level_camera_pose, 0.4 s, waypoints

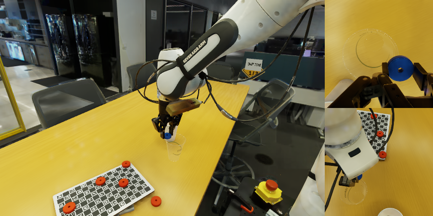R 36 413 615, 2 100 1, -82 2 -57, 36. Camera 561, 2 43 90, 100 -4 0
R509603404502600501418502443036

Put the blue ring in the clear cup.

R519601410500600500419500441000
